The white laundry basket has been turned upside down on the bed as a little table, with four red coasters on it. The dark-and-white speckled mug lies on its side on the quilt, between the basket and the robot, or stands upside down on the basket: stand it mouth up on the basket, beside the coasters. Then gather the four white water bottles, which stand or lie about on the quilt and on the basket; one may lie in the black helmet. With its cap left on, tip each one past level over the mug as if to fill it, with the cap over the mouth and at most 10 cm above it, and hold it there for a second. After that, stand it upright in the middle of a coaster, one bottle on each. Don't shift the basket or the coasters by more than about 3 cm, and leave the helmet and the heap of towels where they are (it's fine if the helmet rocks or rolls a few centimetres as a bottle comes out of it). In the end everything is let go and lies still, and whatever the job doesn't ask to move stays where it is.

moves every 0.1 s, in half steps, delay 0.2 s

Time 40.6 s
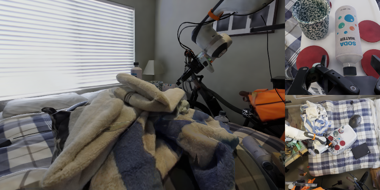C514 R554543477436574522530497595089e616438361

R459532542505502503500
R473512535507502505500
R483500527507502505500
R488494521505502506500
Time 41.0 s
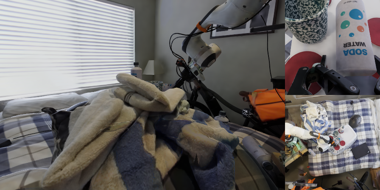C514 R547552481437575522529496596089e610445367

R492492519505502506500
R493494517505502503500
R493496517505502503460
R495498514505502503460
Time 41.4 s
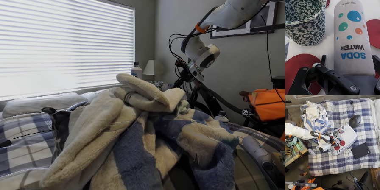C514 R547552482437574523530496595089e610446368

R496500509503500502460
R498502506502500501460
R499502504500500500460
R499502502500500500460
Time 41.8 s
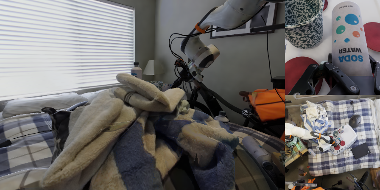C514 R546552483436573525530495595066e610447368

R500496500500500500460
R501490498500500500460
R501472498
R501454498
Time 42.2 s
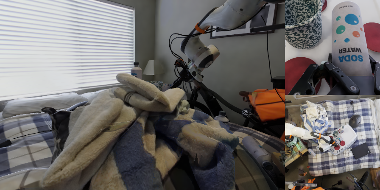C514 R546551484436572525530494595066e610447368

R502406497
R505364493
R501326481508482498490
R494306467518462498490
R479324442533438498490
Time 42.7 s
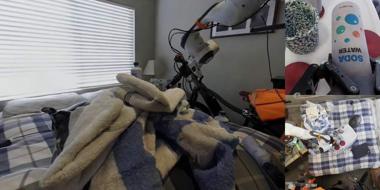C514 R545539487436572527529490595066e612444366

R469352425544418499490
R447400400548408504490
R429434385549404507490
R407464377541410521490
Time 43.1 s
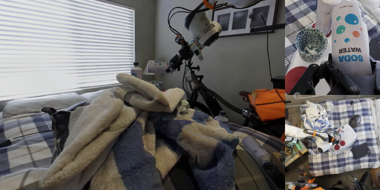C514 R539515481427566518496470595066e617437360

R391478376533414533490
R387490397516432547490
R389504421500446556490
R409512449488466552490
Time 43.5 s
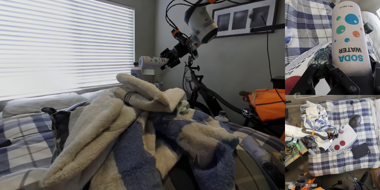C514 R523511463416554496463449578066e617438361

R425516468482478543490
R448508481485488529490
R463496484489492516490
R479484485494494508490
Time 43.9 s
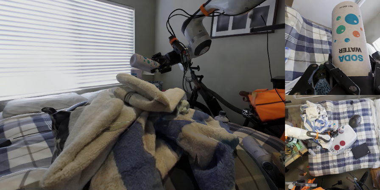C514 R511515457407532482466445576066e615443367

R489478485495494504490
R495480487496494502490
R499484487496494502490
R500488486494494501490
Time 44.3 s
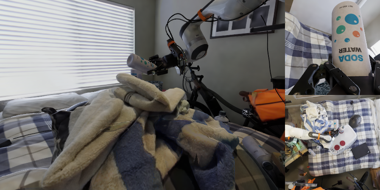C514 R508514458406529482468444577066e614446370

R501490484494494501490
R502492487496496499490
R501496491
R502496494
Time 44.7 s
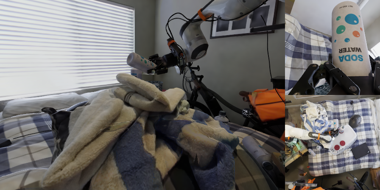C514 R508513456406528480467445576066e614446370

R502498497
hold
hold
R502502497
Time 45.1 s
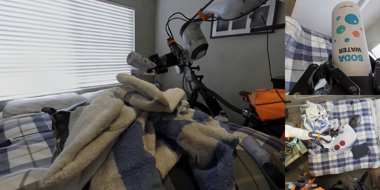C514 R508513456406528479467446577066e614446370

R501502496
R501500496
hold
hold
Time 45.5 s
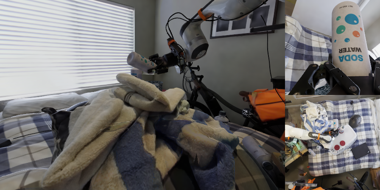C514 R508513456406528479466446577066e614446370

hold
hold
hold
hold
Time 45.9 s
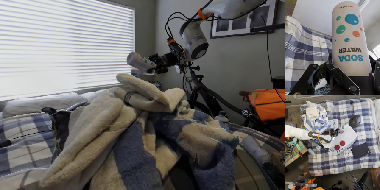C514 R508513456407529479466446577066e614446369

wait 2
R503500502
R507498505
R519492518506500499490
R528486529511498498490
R549472556538494487490
R566460577564490481490
R578450595589482474490
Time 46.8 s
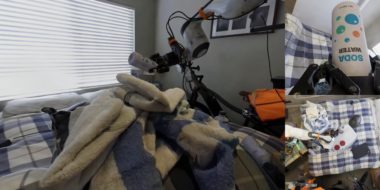C514 R512512459408533480464444574066e615445369

R581446605602478469490
R572456611610474464490
R562468618612470461490
R544488626613464457490
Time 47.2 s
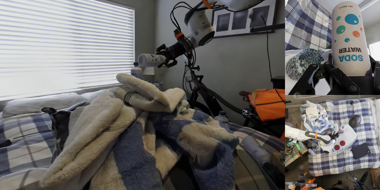C514 R526504473416553492448424540066e617443367

R531504634611460453490
R515524640609458449490
R505540647606456445490
R497560641604456438490
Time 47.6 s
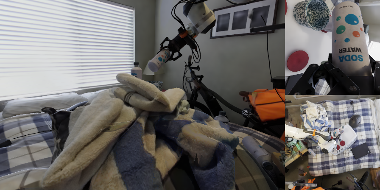C514 R534501489430571513428431489066e615443367

R493574634602456434490
R490590605591460436490
R489602580580464441490
R492598553557472457490
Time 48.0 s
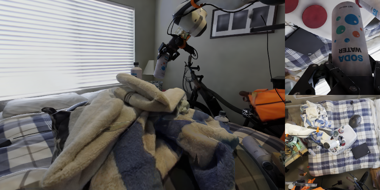C514 R536509506449577538419471450066e608449369

R499592533535482471490
R508572520520488482490
R511554515512492489490
R509536511509494494490
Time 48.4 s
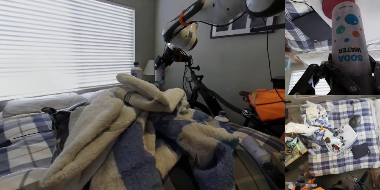C514 R533522511457575550421496439066e602455371

R506528509508494496490
R502522508507494497490
R500520507504494498490
R498518506504494498490
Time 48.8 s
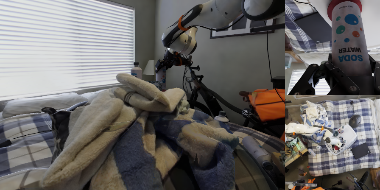C514 R535525511459575551422500438066e601456371

R498518506504494498490
R498518506504494498490
R498518506504496498490
R497516508
R497510508
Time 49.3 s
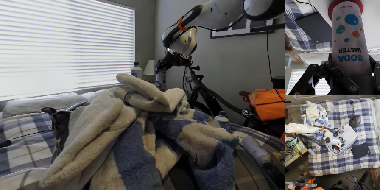C514 R535526511459576551422501437066e601457371

R498504506
R498498506
R498496503
R498496503
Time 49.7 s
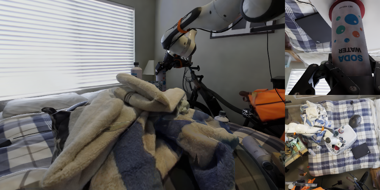C514 R535528512459575552423502437066e601458372

R498496503
R498498503
R496498502
hold
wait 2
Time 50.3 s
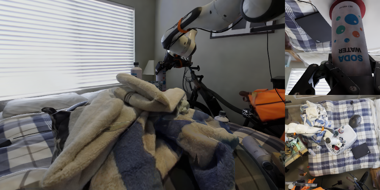C514 R535527512459575552423502437066e601458372

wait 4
R501496498
R501494498501500503490
R499488494508498506490
R497482491515496510490
R499490487516496509490
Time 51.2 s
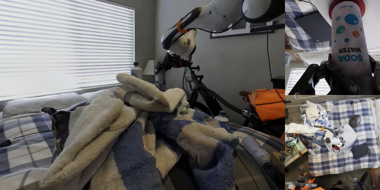C514 R534527513458574553423501437066e601458372

R504504481511496505490
R509508477506498502490
R510506475
R510500475
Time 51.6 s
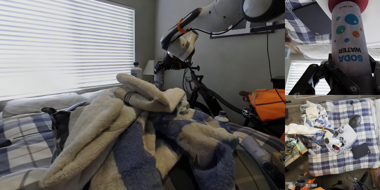C514 R533527514454568557423502436066e602459373

R510498475
R509496477
R509496477
R509498477
